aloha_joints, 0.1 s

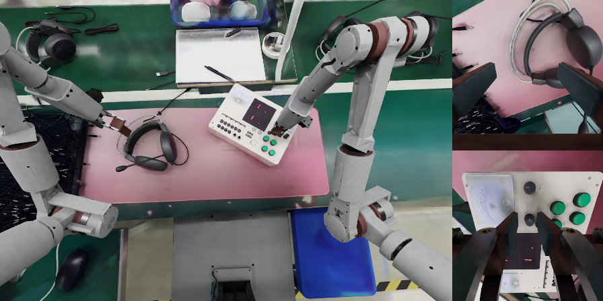R joints 125 -108 -98 -91 -12 129 132, 405 -122 94, 0 0 -100, -85 53 0, 25. L joints -107 -91 106 -121 -16 141 -7, 397 339 116, -10 -9 -99, -34 -93 12, 78. Camera 228 49 606, 21 -3 -98, -2 -100 3
[-1.875, -1.591, 1.846, -2.106, -0.288, 2.458, -0.125, 1.00, 2.189, -1.888, -1.713, -1.585, -0.212, 2.243, 2.299, 0.32]

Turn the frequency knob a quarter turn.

[-1.875, -1.591, 1.846, -2.106, -0.288, 2.458, -0.125, 1.00, 2.188, -1.891, -1.713, -1.584, -0.213, 2.243, 2.300, 0.35]
